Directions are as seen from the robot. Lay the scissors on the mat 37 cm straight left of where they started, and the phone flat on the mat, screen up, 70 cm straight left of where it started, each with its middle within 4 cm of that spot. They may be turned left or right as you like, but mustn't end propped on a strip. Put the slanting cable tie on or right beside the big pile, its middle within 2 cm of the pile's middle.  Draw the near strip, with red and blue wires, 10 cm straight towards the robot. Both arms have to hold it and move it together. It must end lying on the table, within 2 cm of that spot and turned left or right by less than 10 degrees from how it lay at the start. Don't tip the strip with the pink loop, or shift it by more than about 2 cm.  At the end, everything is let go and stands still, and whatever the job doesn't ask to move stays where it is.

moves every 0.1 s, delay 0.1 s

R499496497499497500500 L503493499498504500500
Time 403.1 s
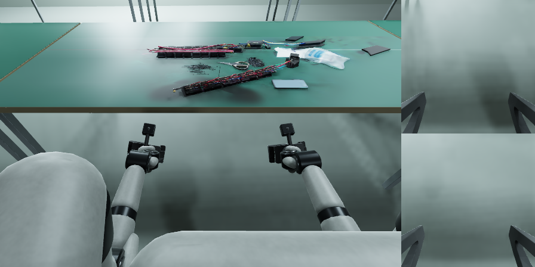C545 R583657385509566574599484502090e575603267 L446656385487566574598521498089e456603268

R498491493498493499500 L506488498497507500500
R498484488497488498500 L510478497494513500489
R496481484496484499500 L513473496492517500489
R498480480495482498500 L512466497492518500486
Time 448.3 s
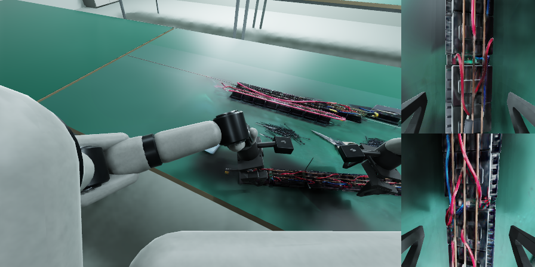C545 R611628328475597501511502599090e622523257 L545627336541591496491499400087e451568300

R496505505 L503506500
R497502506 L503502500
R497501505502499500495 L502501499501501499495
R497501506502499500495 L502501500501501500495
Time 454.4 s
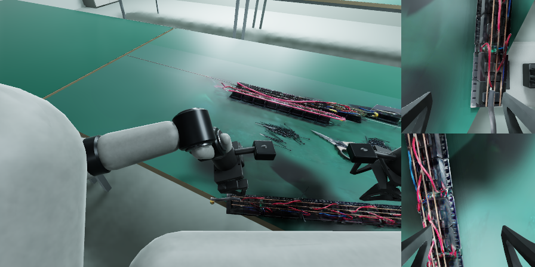C545 R603614319470595509523499597070e618509247 L528615324545589499497500400075e432559290

R507500525502510505493 L476500530501492498500
R508501523502511505493 L476503526500491497500
R509502522502511505500 L476504526500491497500e490494492
R510503524503512505493 L475504526500492497500e490492493
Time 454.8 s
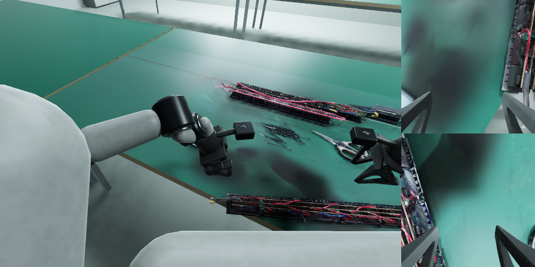C545 R606613329465592516537499593060e620512250 L520613336549587505508502400075e427557287

R511504527503512505493 L474503530502491498500
R510505527503512504500 L474502531502491498500
R511508529503512504494 L474505524500492498500
R511511530503512505494 L471504523500493498500
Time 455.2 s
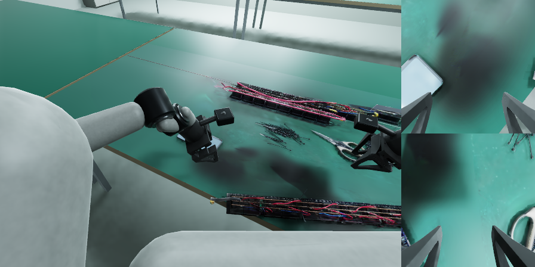C545 R611614339462589525552498585051e621517255 L511612348551585513519503402075e424555285

R512513530503512505500 L471502523501493498500
R511515530502510504500 L472502519501492497500
R511517531502508504500 L474503516500491497500
R510518531501507504500 L473503516501490497500
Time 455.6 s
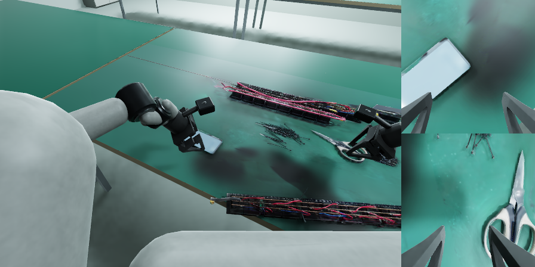C545 R617617352462585535565497576046e622525261 L501611357553582519529503404075e422554282

R505515518500504503500 L481503511501494498500
R504516518500504503500 L480503510501493498500
R509517524501505502500 L476501514501490496500
R511520528501506502500 L470501518502487497500
